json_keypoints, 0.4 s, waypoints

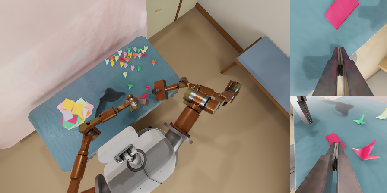R 273 -307 51, 41 70 -58, 86 -51 0, 0. L 249 -196 55, -13 -17 -98, -68 -70 22, 0. Camera 89 -111 1269, 15 -12 -98, -61 -79 0
{"right": {"points": [223.4, -391.2, 120.4, 264.1, -301.9, 50.6, 281.3, -312.0, 50.5]}, "left": {"points": [265.0, -175.1, 172.5, 242.1, -202.7, 57.5, 255.7, -188.7, 53.2]}}

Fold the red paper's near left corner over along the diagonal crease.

{"right": {"points": [225.7, -391.2, 119.0, 263.6, -300.9, 48.8, 281.0, -310.6, 48.7]}, "left": {"points": [265.4, -183.0, 168.9, 239.5, -210.6, 54.6, 253.0, -196.6, 49.9]}}
